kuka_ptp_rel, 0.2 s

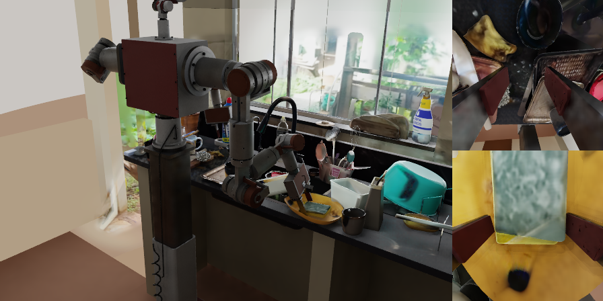R joints 94 -91 -80 -103 -17 91 67, 349 -448 37, 21 -32 -93, -97 -20 -15, 83. L joints -134 -86 139 -66 -39 86 -57, 619 219 144, 5 -17 -98, 26 -95 18, 42. Torso joints 393. Base. Camera -1128 -1172 867, 74 58 -34, 62 -79 0

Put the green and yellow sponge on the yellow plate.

R: PTP_REL {A1 0.02, A2 -0.12, A3 -0.14, A4 -0.88, A5 -0.05, A6 1.01, A7 -0.04}
R: GRIP(84.0)
